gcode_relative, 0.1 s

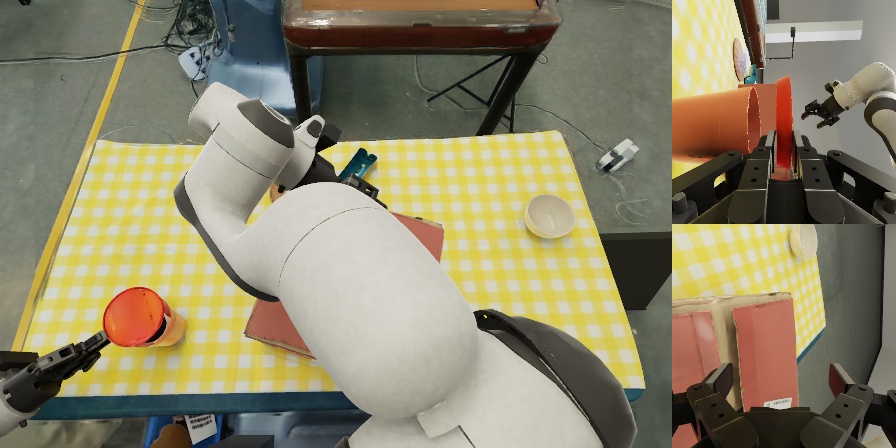R 513 -88 277, -24 -74 -63, -25 -58 78, 85. L 306 427 153, 61 -79 2, -4 0 100, 14. Camera 228 -34 876, 40 0 -91, -1 -100 -1

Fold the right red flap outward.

T1 G91 G1 X0.5 Y-0.5 Z-3.2 A0.0 B0.0 C0.0 S84.9
T2 G91 G1 X0.4 Y-0.2 Z-1.5 A0.0 B0.0 C0.0 S0.2
